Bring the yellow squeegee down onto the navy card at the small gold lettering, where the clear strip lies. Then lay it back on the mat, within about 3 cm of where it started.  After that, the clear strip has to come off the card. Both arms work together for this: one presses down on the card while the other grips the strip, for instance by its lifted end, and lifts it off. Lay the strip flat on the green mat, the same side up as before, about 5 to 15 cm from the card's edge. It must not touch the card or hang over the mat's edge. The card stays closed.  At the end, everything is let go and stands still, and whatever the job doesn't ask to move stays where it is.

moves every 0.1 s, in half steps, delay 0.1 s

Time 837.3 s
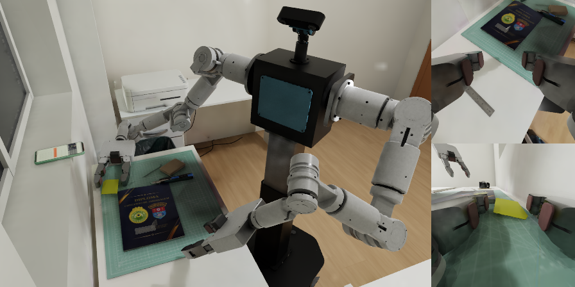C535 R385735514508507401400503492101e455706625 L486712418444574537557502582102e614673392 E500546

R500504500
R500504500
R500504500
R500504500
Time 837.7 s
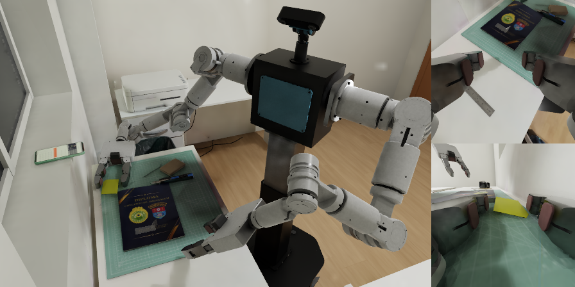C535 R386736514508507401400503492101e455706625 L486712418444574537557502582102e614673392 E500546

hold
hold
hold
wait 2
R501500499499500499495
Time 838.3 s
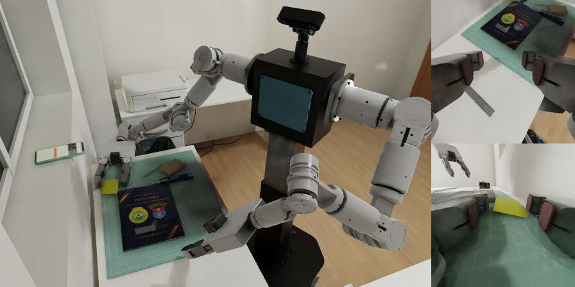C535 R386736514508506401400503492101e454706624 L486712418444574538557502582102e614673392 E500546

R500500500499500499495
R500500500501502499495
R500498500500500500495
R501498499500500500495
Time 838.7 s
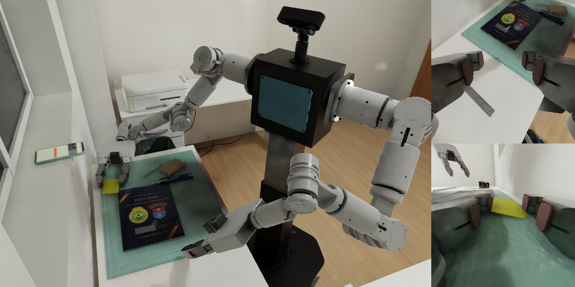C535 R385736514508507401400503493082e455706625 L486712418444574538557502582102e614673392 E500546

R497498500500502500495
R500500500500500500495
R500500500500500500495
R500498500500500500495
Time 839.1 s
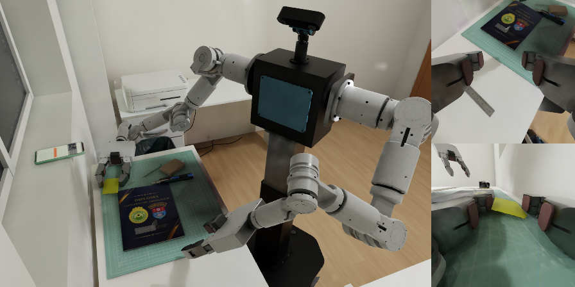C535 R385736514508506401400502492070e455706625 L486712418444574538557502582102e614673392 E500546

R500498500500500500495
R499500499500500500495
R500500500500500500495
R500498500500500500495
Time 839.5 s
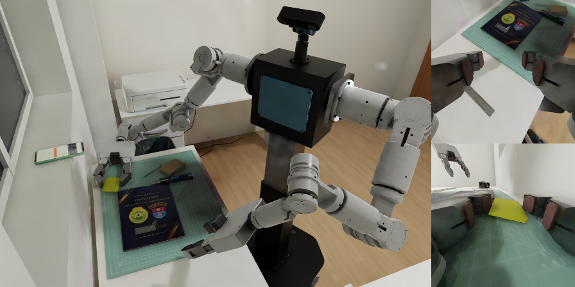C535 R385736514508507401400503492056e454706625 L486712418444574537557502582102e614673392 E500546

R500500500500500500495
R500498500500500500495
R500500500500500500495
R500500500500500500509
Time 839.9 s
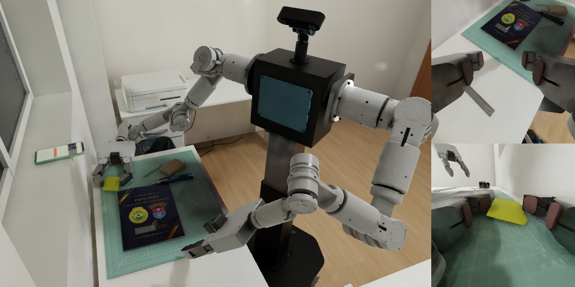C535 R385736514508507401400503492052e454706624 L486712418444574537557502582102e614673392 E500546

hold
hold
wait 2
R500492500
R500486500
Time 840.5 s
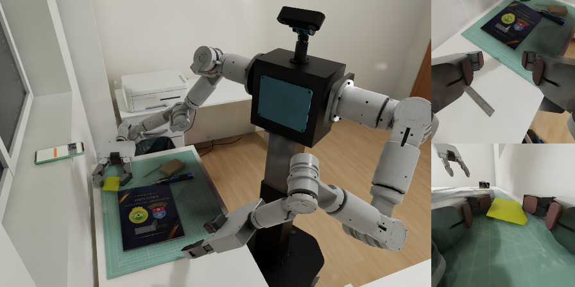C535 R385736514508507401400503492052e455706625 L486712418444574537557502582102e614673392 E500546

R501478501
R504474502
R504482502
R508484501
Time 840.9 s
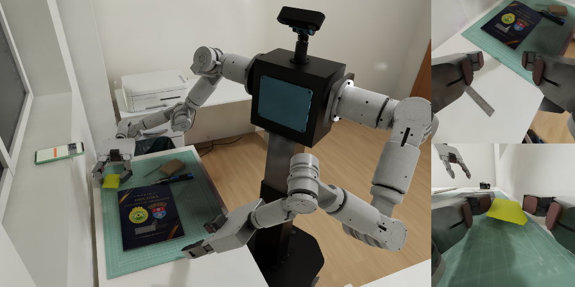C535 R386732514508507401400503492052e456707626 L486712418444574537557502582102e614673392 E500546

R513480497
R510486496
R510494491504502499500
R515496481510502496500
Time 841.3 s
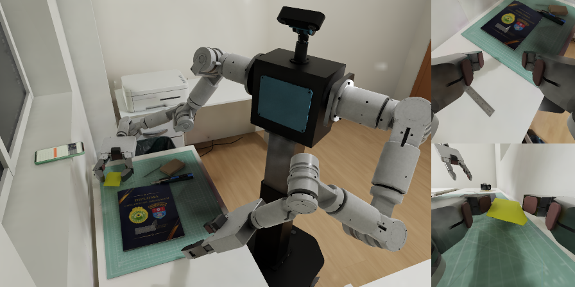C535 R388729513508507401400502492052e459708626 L486712418444574537557502582102e614673392 E500546

R516496485507500499500
R515496487507502499500
R515496481509504498500
R518496478510502499500
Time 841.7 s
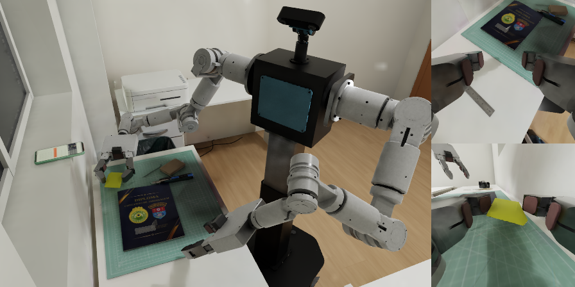C535 R390727510506514401400505495052e464710628 L486712418444574537557502582102e614673392 E500546

R514498485507500499500
R514496485507502499500
R515496481509504498500
R520496480509502498500
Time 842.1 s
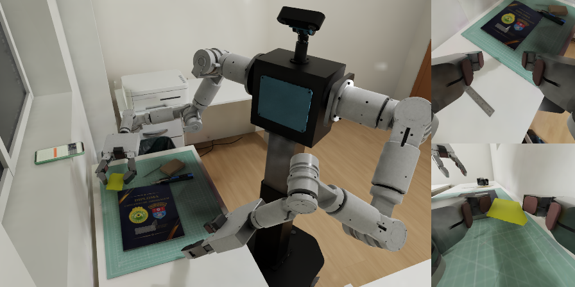C535 R393727506504519402400507497051e467711629 L486712418444574537557502582102e614673392 E500546

R520496480510502496500
R515496484507500499500
R515496484507500499500
R514496480509502498500
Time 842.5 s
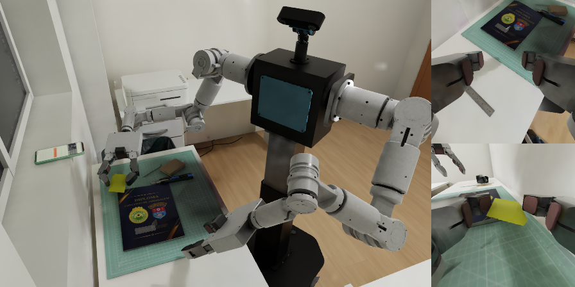C535 R397726502503526404400509499051e470711631 L486712418444574537557502582102e614673392 E500546

R518496478510502499500
R518496478510502499500
R514496485507502499500
R512496484507502499500
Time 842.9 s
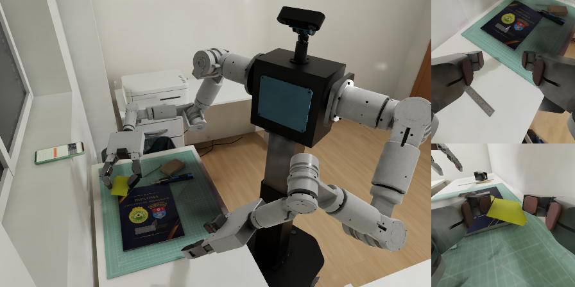C535 R400725497502532405401511501051e470711631 L486712418444574537557502582102e614673392 E500546

R517496480509502498500
R518494478509502498500
R518494478510502499500
R512496484506502500500
